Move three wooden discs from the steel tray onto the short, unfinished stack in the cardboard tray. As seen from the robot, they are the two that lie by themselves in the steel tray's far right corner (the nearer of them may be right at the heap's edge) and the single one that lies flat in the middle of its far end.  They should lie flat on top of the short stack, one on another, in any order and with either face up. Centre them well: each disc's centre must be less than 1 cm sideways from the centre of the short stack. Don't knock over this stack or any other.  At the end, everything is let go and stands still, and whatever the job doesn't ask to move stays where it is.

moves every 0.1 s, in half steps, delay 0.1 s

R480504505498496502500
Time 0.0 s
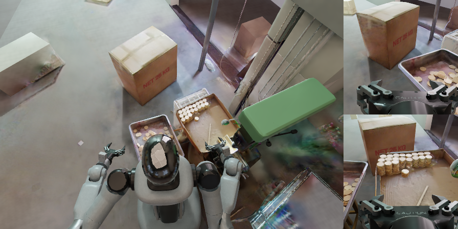C563 R563815368476559577595497532102e554782226 L398816360515558580598500481101e385744214

R458508510496494506500
R439510517496492508489e544490506
R431510520496490508489e559486509
R429514512494488508492
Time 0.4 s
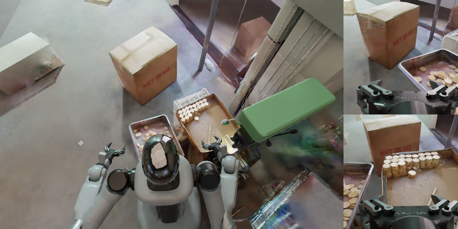C563 R555817371471560575594501535096e559782227 L398816360515558580598500481101e385744214

R431512514497488510491
R429510520497490510493e542508528
R429512520495490510494e550506531
R450508511496492506500
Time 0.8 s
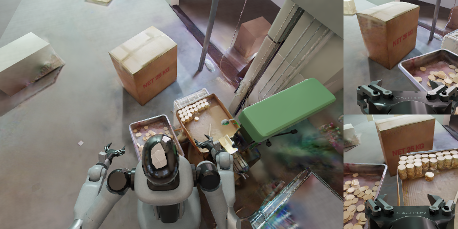C563 R539820374460560569590510543085e567783232 L398816360515558580598500481101e385744214

R455508512498494504493
R441514517496492506493e528516533
R427514520496490508495e554506545
R455510512498494504500
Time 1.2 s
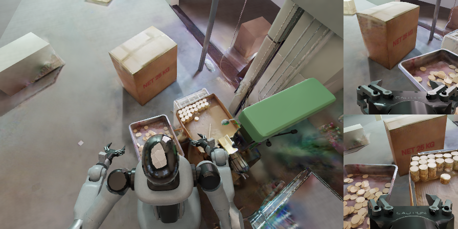C563 R530822377455560567588514546079e572785238 L398816360515558580598500481101e385744214

R454514510498494504494
R441518519496494504494e553502551
R429518522496492506500e566502567
R454512510498494502500
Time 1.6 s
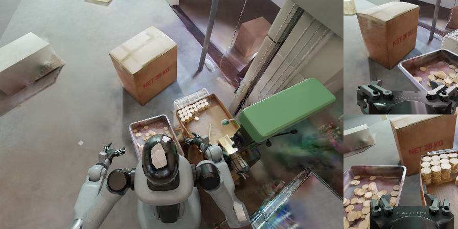C563 R517825381450559563585519550072e582787247 L398816360515558580598500481101e385744214

R455514512498496502495
R443518521498496502495e527516563
R431522524496494502500e534516576
R457516514
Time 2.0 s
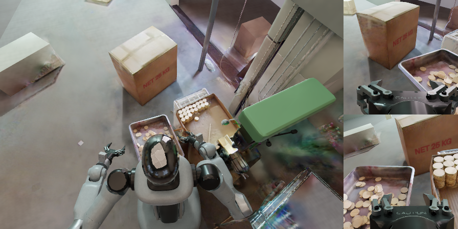C563 R508828384448560561584521551068e586789257 L398816360515558580598500481101e385744214

R457514514
R445522521498498498500e505520564
R431524526e510520582
R457514516
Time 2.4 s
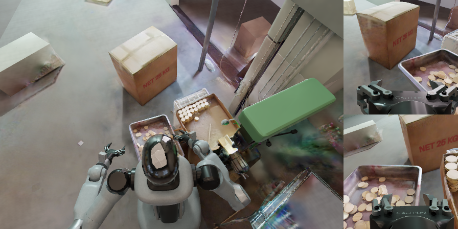C563 R497832389448561559583521552068e587793269 L398816360515558580598500481101e385744214

R457516514498498500493
R447522523498498498493e487522563
R435524527498498498495e488522579
R459516518
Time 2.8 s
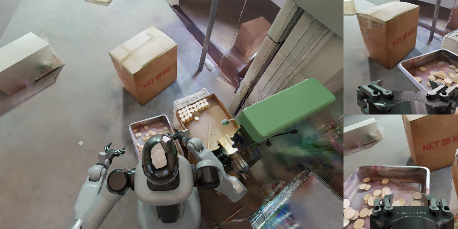C563 R487837393448562558583521552061e586797281 L398816360515558580598500481101e385744214

R457516516498498498500
R445524523e475520557
R433526526498496498500e469520566
R459518516
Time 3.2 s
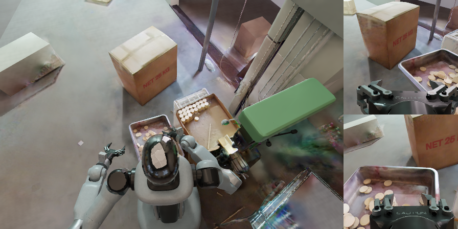C563 R476841397448564556582520553061e581801292 L398816360515558580598500481101e385744214

R461516518498498498493
R447526521496498496493e473508563
R435528523496496496495e470506580
R461518518498496496500
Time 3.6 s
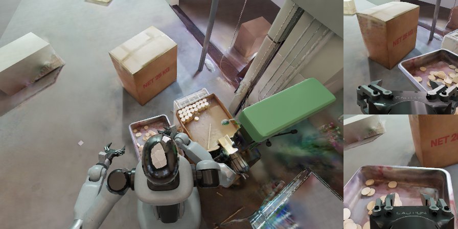C563 R466845401448566554582520554055e576803303 L398816360515558580598500481101e385744214

R461520516494494494500
R449530521489492491500e483480601
R439532529491490488500e476470621
R465520520495492490500
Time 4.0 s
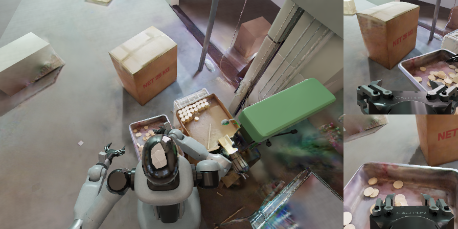C563 R458850404449571548580520556055e572801317 L398816360515558580598500481101e385744214

R471522516491490488493
R465530514487486487493e482446609
R467524522491486484495e476438611
R489514519495494490500
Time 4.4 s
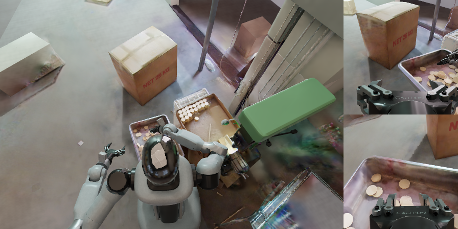C563 R450855406451579537577519561049e568794336 L398816360515558580598500481101e385744214

R489514511495492490500
R486522505491490486500e478446571
R483514511491490488500e474438575
R493512514495490488500
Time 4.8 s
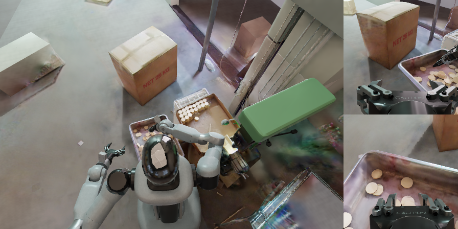C563 R446858407454584529574517565048e564785349 L398816360515558580598500481101e385744214

R497510510498494492500
R494508504498496494500
R494510502496494494500e484458539
R494508504496492492500e480454541
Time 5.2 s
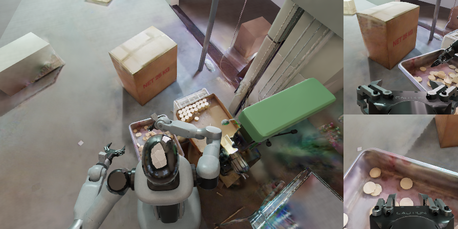C563 R445860408457587525572516568048e560779357 L398816360515558580598500481101e385744214

R499508510497494490500
R494510504496494492500
R496506502498496496500e483462529
R502502508e493472518
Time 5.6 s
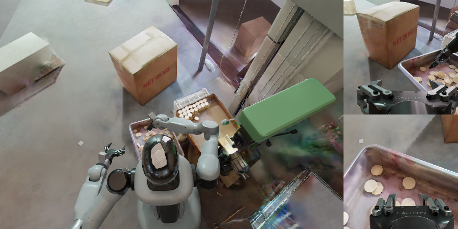C563 R443862408460590520569515570048e555772363 L398816360515558580598500481101e385744214

R504500504
hold
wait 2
R490510509
R481520517
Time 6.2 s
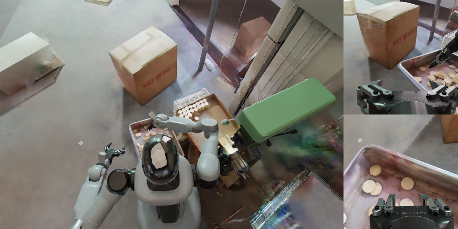C563 R443862409461590520569514571048e554768365 L398816360515558580598500481101e385744214

R477526525e455480520
R479526525e453472522
R487522527
R493522518
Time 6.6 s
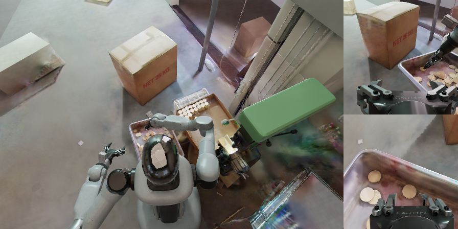C563 R437867413461590520569515571048e546765368 L398816360515558580598500481101e385744214

R497522510e474484509
R496520504e477480513
R500514506
R500512504
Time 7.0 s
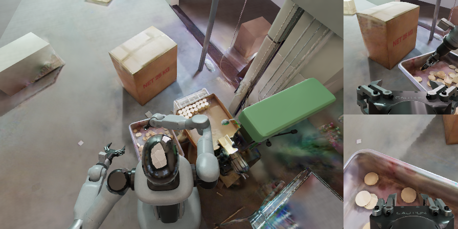C563 R436870415461590520569514571048e542763370 L398816360515558580598500481101e385744214

R500512500
R500512498e486488507
R500514496e486486507
R502510502
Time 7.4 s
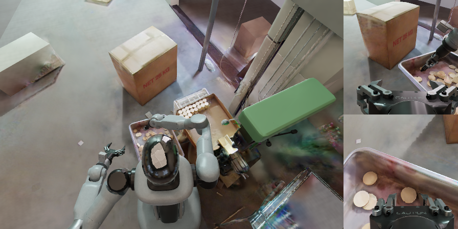C563 R436873414461590520569514571048e540763370 L398816360515558580598500481101e385744214

R502504502500500498479
R502502500500500498479
R500502498500500500486
R500502498500500500494
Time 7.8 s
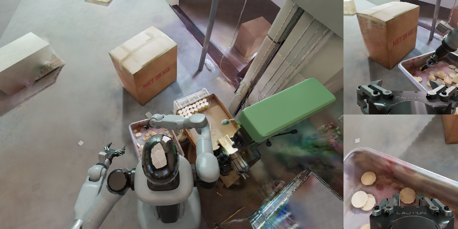C563 R436873415461590520569514571034e539762371 L398816360515558580598500481101e385744214

R502502498500500500494e496492504
R502502500500500500494
R502502500500498498504
hold
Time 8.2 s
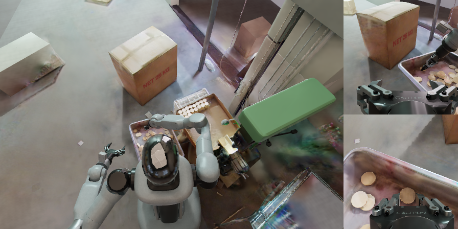C563 R436873415462590520569514571034e539761371 L398816360515558580598500481101e385744214

hold
hold
hold
hold
R504492498
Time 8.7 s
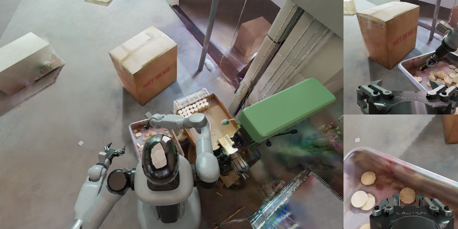C563 R436873415462590520569513571034e539760371 L398816360515558580598500481101e385744214

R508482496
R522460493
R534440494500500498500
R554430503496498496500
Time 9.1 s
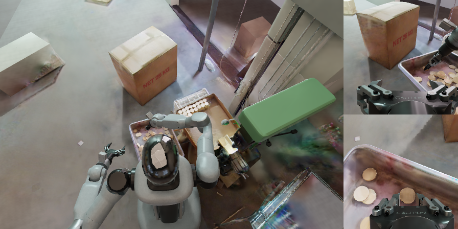C563 R440869413463591520569513571034e543757372 L398816360515558580598500481101e385744214

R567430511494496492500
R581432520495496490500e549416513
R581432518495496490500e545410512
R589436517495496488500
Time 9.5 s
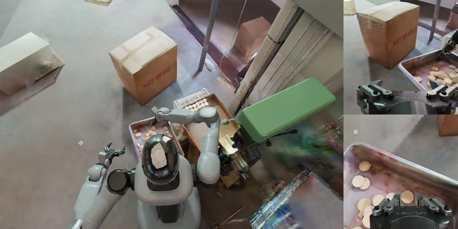C563 R455856415468594514569513572029e554744374 L398816360515558580598500481101e385744214

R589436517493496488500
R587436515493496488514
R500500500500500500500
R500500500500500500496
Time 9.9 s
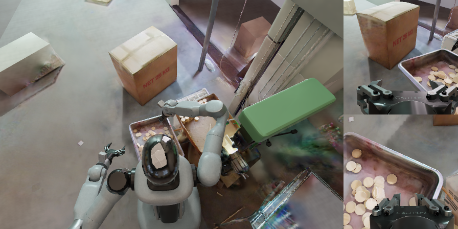C563 R471845418474596510568511572035e560727375 L398816360515558580598500481101e385744214

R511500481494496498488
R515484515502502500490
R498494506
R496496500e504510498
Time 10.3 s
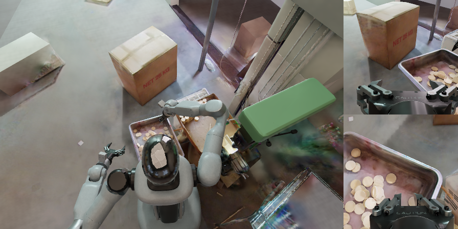C563 R472846416475596508568512572028e559726375 L398816360515558580598500481101e385744214

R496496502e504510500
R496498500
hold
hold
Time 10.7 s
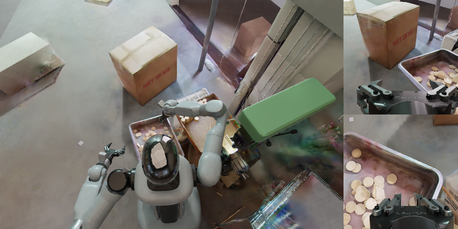C563 R471846416474596508568512572028e559727375 L398816360515558580598500481101e385744214

R488506497500512498500
R480514491500526496500
R469520482500530498506
R469522480500530498506e460502510
R471524479500532496507e456504510
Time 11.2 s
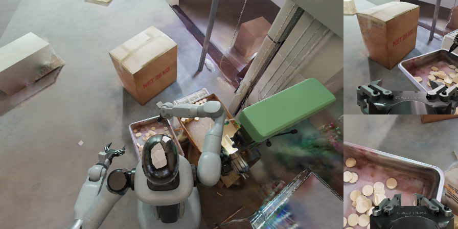C563 R467849415478597513581511558030e556730376 L398816360515558580598500481101e385744214

R475522485502532494500
R473522483500532496505
R469524480498532498500
R469522484498534498505e480568495
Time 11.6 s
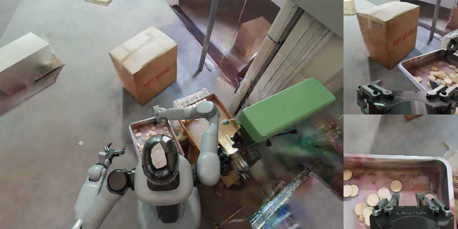C563 R462853411485597518593508537037e548734377 L398816360515558580598500481101e385744214

R471522485498532498500e485580491
R477516487498518500500
R481512489498516500500
R486510495498520498500e489552489
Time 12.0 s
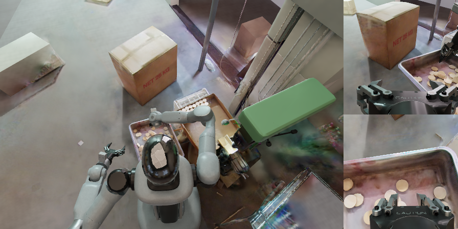C563 R457857409491598520598506517041e544746376 L398816360515558580598500481101e385744214

R483512491498518498500e491562484
R483512489498516500500
R488508493500512500506
R490506497500510500506e495534488
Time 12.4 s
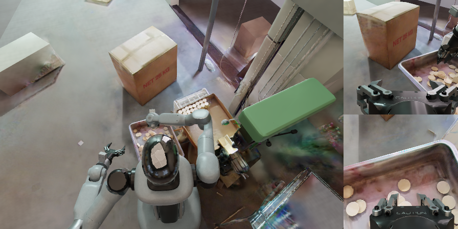C563 R455859408494598520600505507041e542753374 L398816360515558580598500481101e385744214

R492508496498510500500e495540486
R490510493496510500500
R492506496498510500500
R494504498
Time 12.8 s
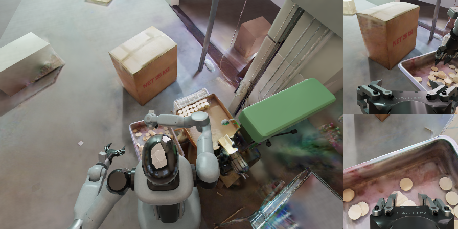C563 R453860407496598520600505499046e540758372 L398816360515558580598500481101e385744214

Re500514494
Re502512496
hold
hold
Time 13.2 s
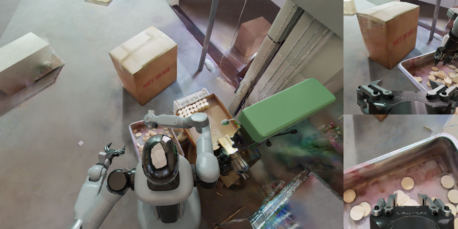C563 R452861406496598519600505498046e539760371 L398816360515558580598500481101e385744214

hold
R501512510
R501524520
R501534526
R503534526
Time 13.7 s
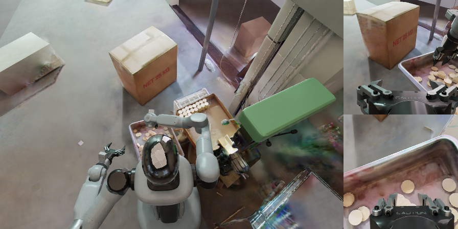C563 R452864410495598519600505498046e538762371 L398816360515558580598500481101e385744214

R505530522e491528488
R505526514e493530486
R500524502
R496518502
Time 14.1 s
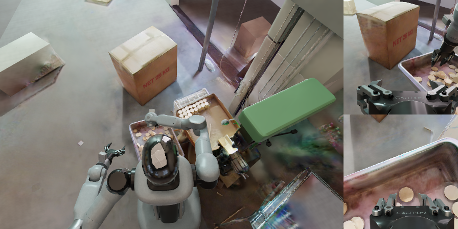C563 R453869413496598519600505498046e536765369 L398816360515558580598500481101e385744214

R498514502
R500514500
R500514498
R500512496e497518490
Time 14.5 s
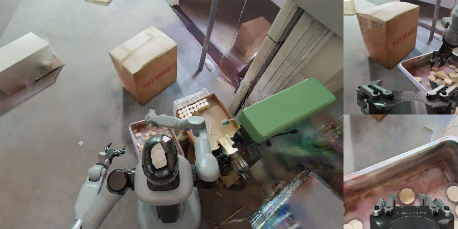C563 R452872413496598519600505497046e535767368 L398816360515558580598500481101e385744214

R500512496e499520490
R498512496
R500506500500500500481
R500504498500500500481
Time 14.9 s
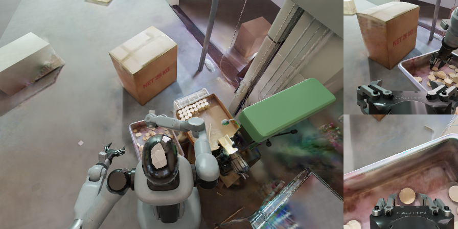C563 R452873413496598520600505498044e535769367 L398816360515558580598500481101e385744214

R500504496500500500486
R500504496500500500494
R500504496500500500494
R500504496500500500494
R500504496500500500504
R500504496
R500504496
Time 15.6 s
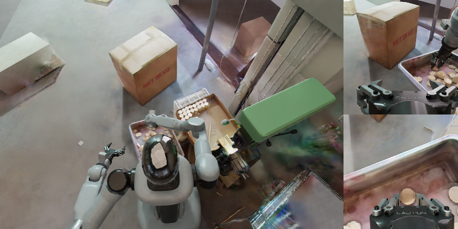C563 R452873414496598520600505497034e535769367 L398816360515558580598500481101e385744214

R500502496
R500502496
R502504496
R502502496
R500502496
R500502496
hold
R502492496
R502480494
R500454496498490498500
R498428508498482498500
R493424524498472500500e511468517
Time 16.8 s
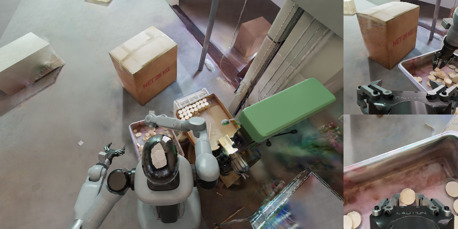C563 R453870410496598517600503503034e537767368 L398816360515558580598500481101e385744214

R491438528496466498500e501466516
R496448532496468496500
R498448536498468496500
R516448535498468496500
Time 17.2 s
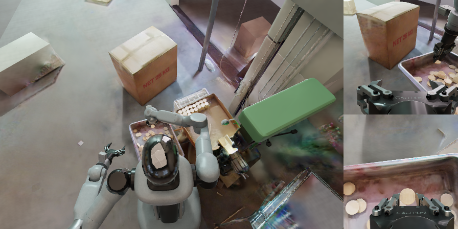C563 R452859413495599511596502527034e537759372 L398816360515558580598500481101e385744214

R530444536498470494500
R550446533502482496500e510354538
R577444546510490493500
R571458524502492498500
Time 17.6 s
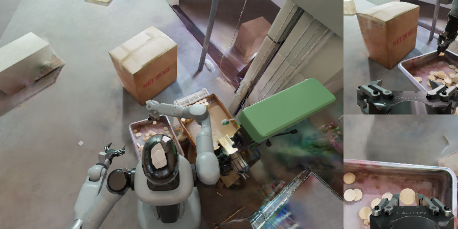C563 R461849418495600508590501544034e539738377 L398816360515558580598500481101e385744214

R563460515e530412504
R569456522
R569460518
R541472512
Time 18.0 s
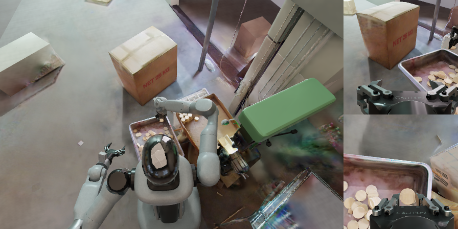C563 R472844419495600507589501546034e547726378 L398816360515558580598500481101e385744214

R541470514
R551466509
R569458518e521422487
R543470514e505440490
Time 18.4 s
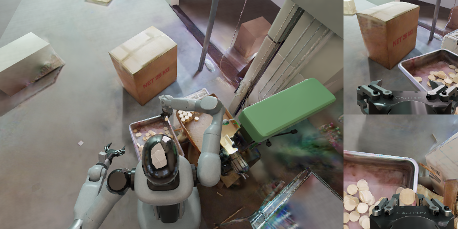C563 R484839420495600506589502546034e553716376 L398816360515558580598500481101e385744214

R547472514502498498500
R556472507
R573468514500498498500
R543476510e495446486
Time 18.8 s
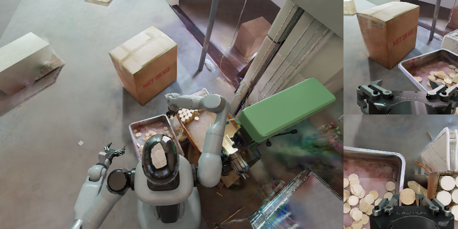C563 R495835420494600504588503547034e556705373 L398816360515558580598500481101e385744214

R549480509502498498500
R558484499498496502500
R576484500498496500500
R548484505
